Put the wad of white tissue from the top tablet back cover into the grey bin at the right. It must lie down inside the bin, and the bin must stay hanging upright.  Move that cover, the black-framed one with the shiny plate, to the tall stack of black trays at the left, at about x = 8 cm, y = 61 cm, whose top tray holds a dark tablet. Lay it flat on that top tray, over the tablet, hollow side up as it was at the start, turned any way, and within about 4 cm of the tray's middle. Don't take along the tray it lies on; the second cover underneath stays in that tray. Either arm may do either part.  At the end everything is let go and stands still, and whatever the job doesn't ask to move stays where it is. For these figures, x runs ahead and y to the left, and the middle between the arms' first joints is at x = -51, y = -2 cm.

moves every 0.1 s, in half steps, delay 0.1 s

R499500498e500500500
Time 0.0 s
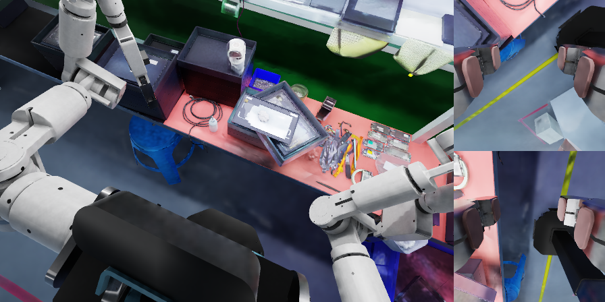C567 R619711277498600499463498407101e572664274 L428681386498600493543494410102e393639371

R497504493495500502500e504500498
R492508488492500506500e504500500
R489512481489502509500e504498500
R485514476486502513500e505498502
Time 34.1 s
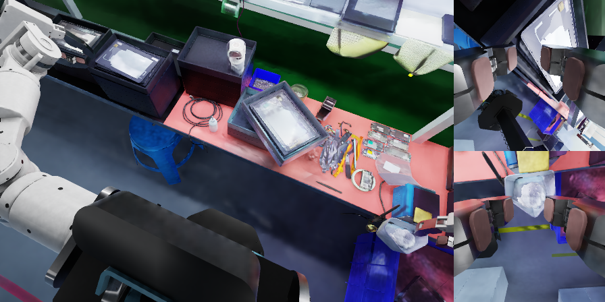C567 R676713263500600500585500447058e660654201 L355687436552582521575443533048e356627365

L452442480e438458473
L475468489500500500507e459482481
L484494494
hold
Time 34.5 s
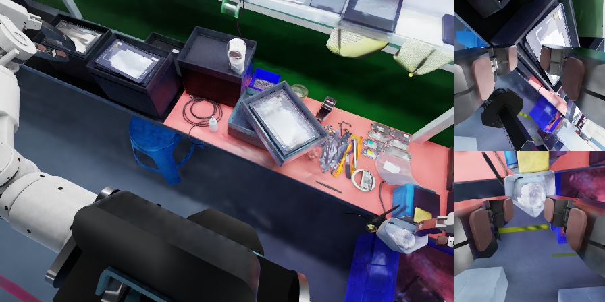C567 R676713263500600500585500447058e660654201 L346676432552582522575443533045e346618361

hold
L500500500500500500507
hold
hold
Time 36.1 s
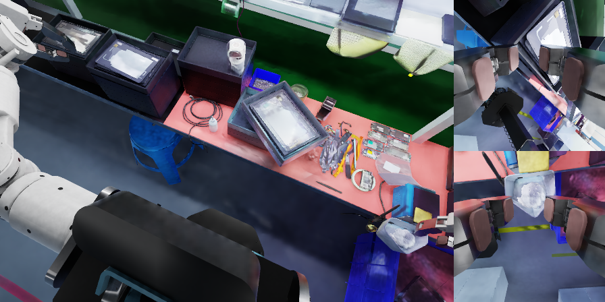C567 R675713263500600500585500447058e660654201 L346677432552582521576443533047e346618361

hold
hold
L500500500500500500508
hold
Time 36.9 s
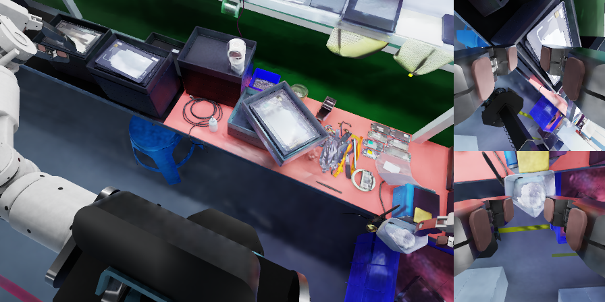C567 R675713263500600500585500447058e660654201 L346677432552583521576444533046e346618361

hold
L500500500500500500509
hold
hold
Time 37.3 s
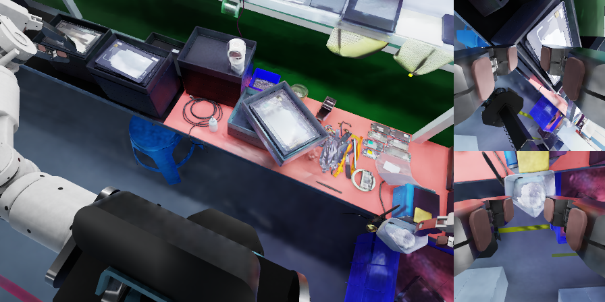C567 R675713263500600500585500447058e660654201 L346677432552583521576444533045e346618361

hold
L500500500500500500506
hold
hold
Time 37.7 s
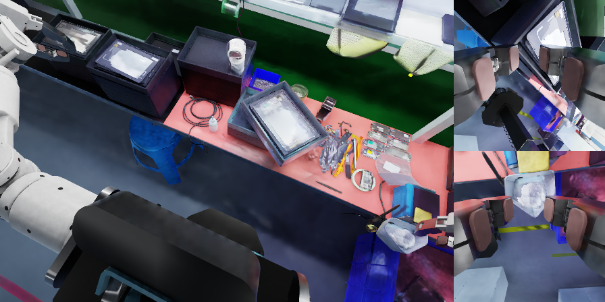C567 R675713263500600500585500447058e660654201 L346677432552583521576444533042e346618361

L500500500500500500509
hold
hold
L500500500500500500505
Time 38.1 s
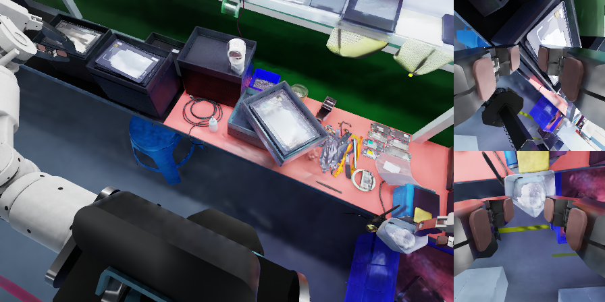C567 R675713263500600500585500447058e660654201 L346677432552583521576444533043e346618361

L500500500500500500505
hold
hold
L500500500500500500508
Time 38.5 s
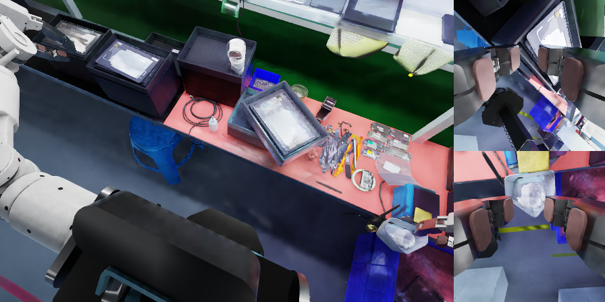C567 R675713263500600500585500447058e660654201 L346677432552583521576444533044e346618361

hold
hold
hold
L500500500500500500508
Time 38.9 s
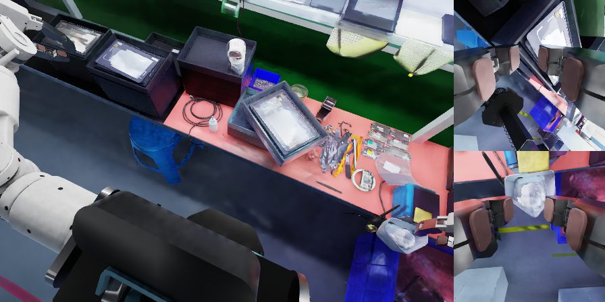C567 R675713263500600500585500447058e660654201 L346677432552583521576444533049e346618361

hold
hold
L500500500500500500507
hold
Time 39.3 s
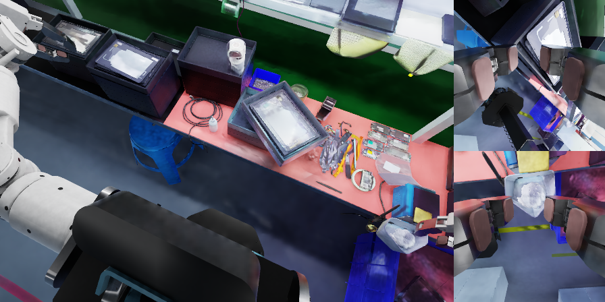C567 R675713263500600500585500447058e660654201 L346677432552583521576444533048e346618361

hold
hold
L500500500500500500508
hold
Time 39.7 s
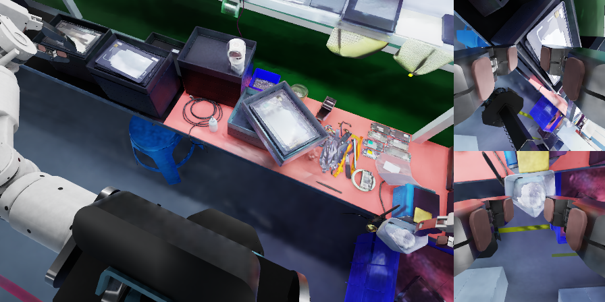C567 R675713263500600500585500447058e660654201 L346677432552583521576444533048e346618361

hold
hold
L500500500500500500508
hold
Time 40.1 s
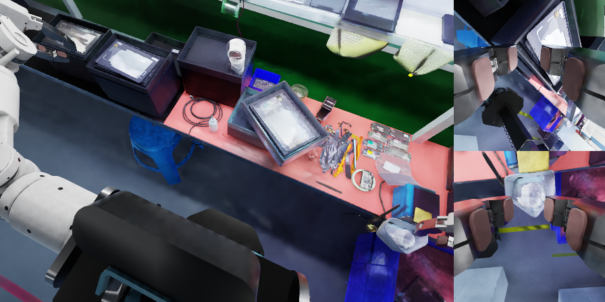C567 R675713263500600500585500447058e660654201 L346677432552583521576444533047e346618361

hold
L500500500500500500507
hold
hold
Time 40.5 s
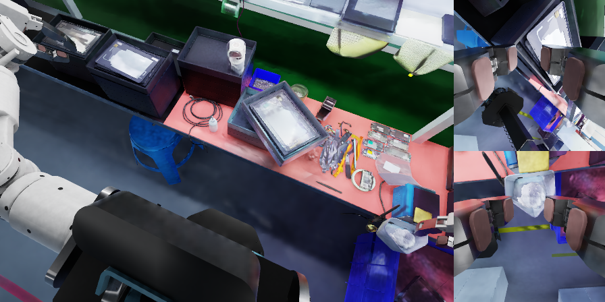C567 R675713263500600500585500447058e660654201 L346677432552583521576444533042e346618361

hold
L502500499500500500507
hold
hold
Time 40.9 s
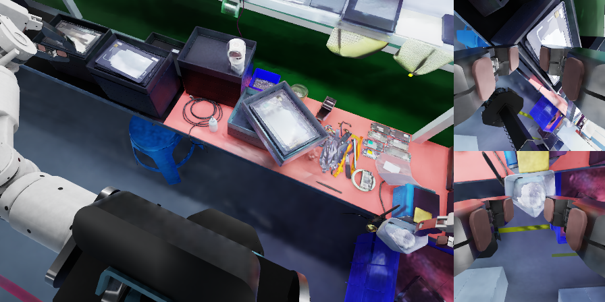C567 R675713263500600500585500447058e660654201 L346677432552583521576444533042e346618361

L500500500500500500508
hold
hold
hold
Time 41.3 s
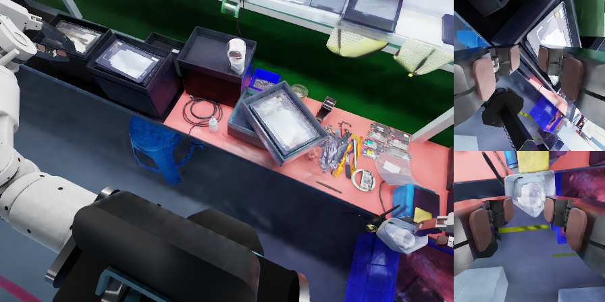C567 R675713263500600500585500447058e660654201 L346677432552583521576444533041e346618361

L500500500500500500508
hold
hold
L500500500500500500507
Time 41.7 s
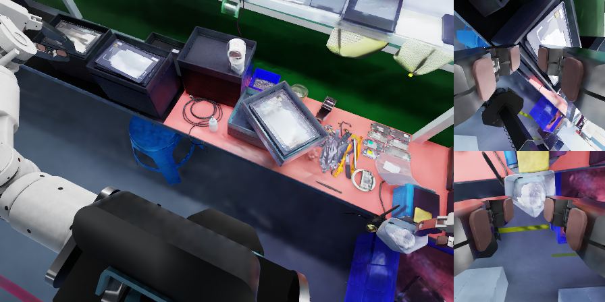C567 R675713263500600500585500447058e660654201 L346677432552583521576444533043e346618361

hold
hold
hold
L500500500500500500508
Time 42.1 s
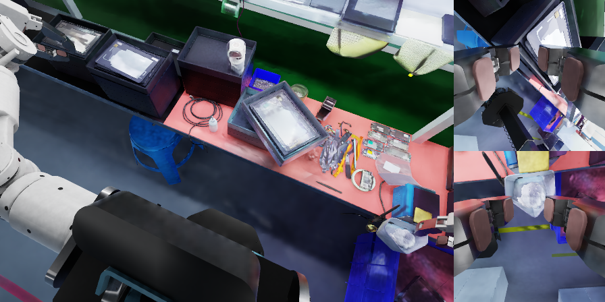C567 R675713263500600500585500447058e660654201 L346677432552583521576444533049e346618361

hold
hold
L500500500500500500507
hold
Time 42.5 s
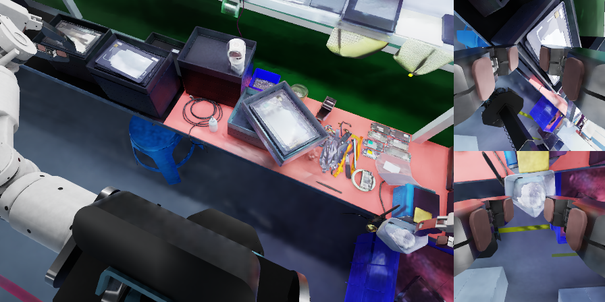C567 R675713263500600500585500447058e660654201 L346677432552583521576444533047e346618361

hold
hold
L500500500500500500509
L495516509500488496500
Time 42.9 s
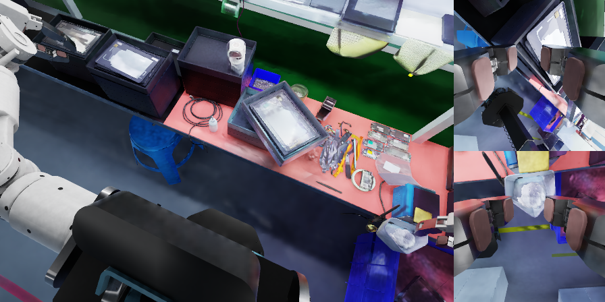C567 R675713263500600500585500447058e660654201 L346677432552583521576444533049e346619361

L491532519500476489500
L488554527498464481496
L484564533498454477495e511600486
L485570535498450477496e524610485
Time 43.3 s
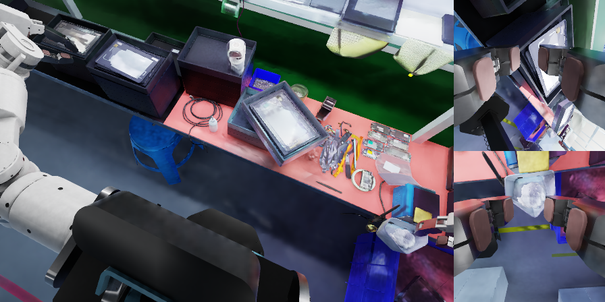C567 R675713263500600500585500447058e660654201 L345684437555577533560436548040e348629360

L482576532497450479500
L497566532499462483513
L508558532499474487500
L516548530499488494500
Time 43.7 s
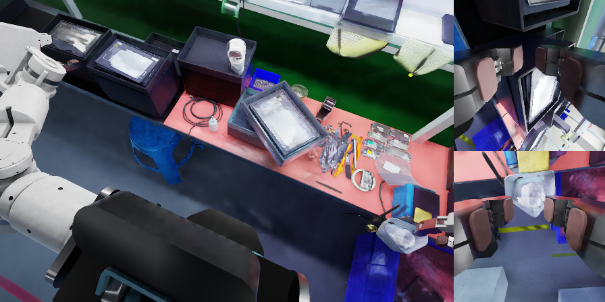C567 R675713263500600500585500447058e660654201 L343698445552570549533430564027e355646359

L523542527499498498509
L526536528
L527538527
L527538527500500500507
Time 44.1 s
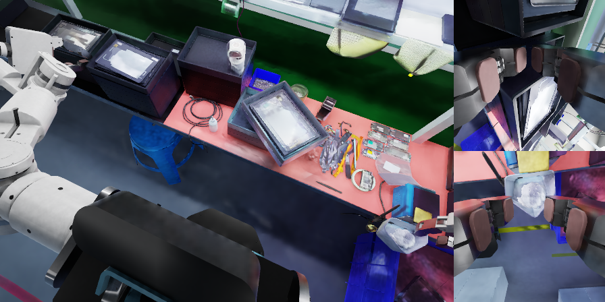C567 R675713263500600500585500447058e660654201 L347706452552569551529430565028e360651359

L527538525
L527538525
L526538528500500500506
L521530521500500500506
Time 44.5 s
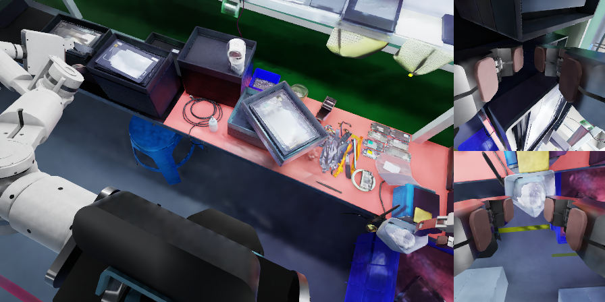C567 R675713263500600500585500447058e660654201 L353714458551569552529430565034e364654359

L518522516
L510512509
L504504500500502500509
hold
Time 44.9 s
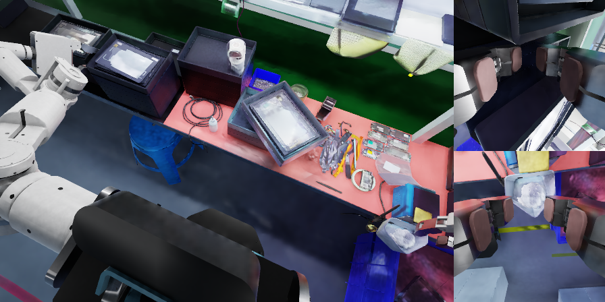C567 R675713263500600500585500447058e660654201 L355718460552569551529430565033e366655359

hold
L500500500500500500507
hold
hold
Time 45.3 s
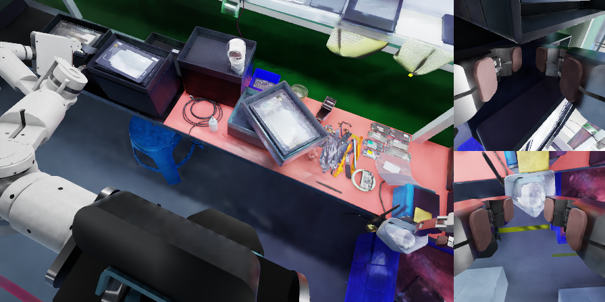C567 R675713263500600500585500447058e660654201 L355718460552569551529430565024e365655359

L500500500500500500506
L500500500500500500505
hold
hold
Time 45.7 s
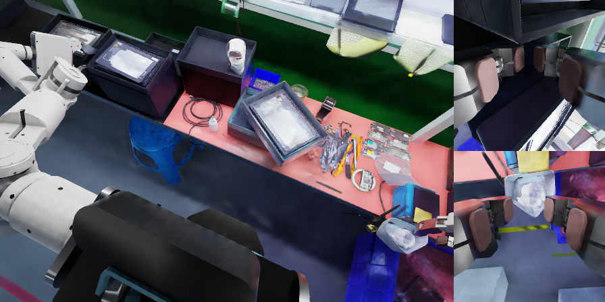C567 R675713263500600500585500447058e660654201 L355718460552569551529430565025e365655359

L500500500500500500509
hold
hold
L500500500500500500508
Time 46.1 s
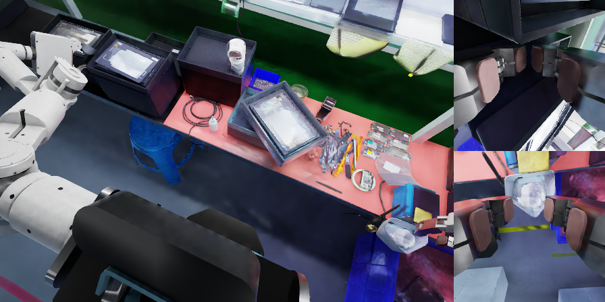C567 R675713263500600500585500447058e660654201 L355718460552569551529430565028e365655359

hold
hold
L500500500500500500507
L501500502500500500505
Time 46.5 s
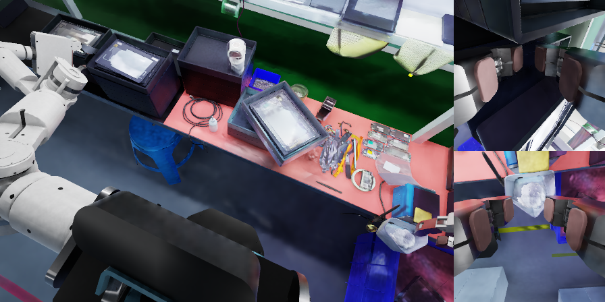C567 R675713263500600500585500447058e660654201 L355718460552569551529430565032e365655359

hold
L500500500500500500505
L500500500500500500508
hold
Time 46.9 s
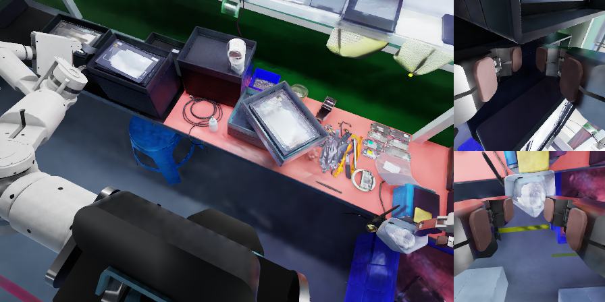C567 R675713263500600500585500447058e660654201 L355718460552569551529430565033e365655359

hold
L500500500500500500508
hold
hold
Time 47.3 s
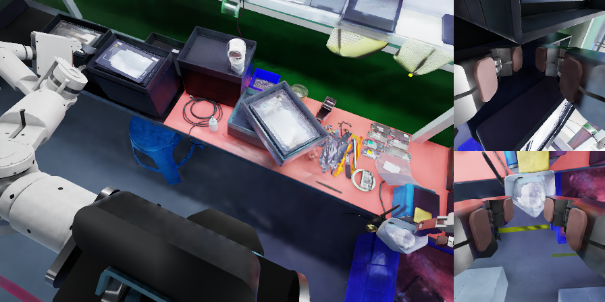C567 R675713263500600500585500447058e660654201 L355718460552569551529430565027e365655359

L500500500500500500507
hold
hold
L500500500500500500506
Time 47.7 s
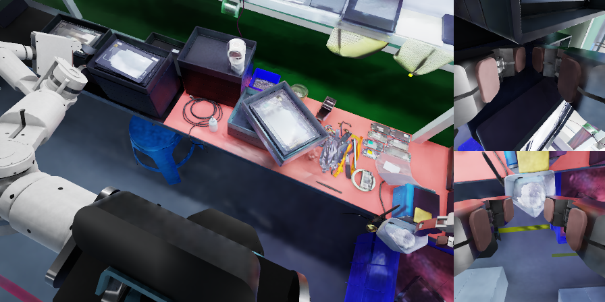C567 R675713263500600500585500447058e660654201 L355718460552569551529430565026e365655359

L500500500500500500506
hold
hold
L500500500500500500509
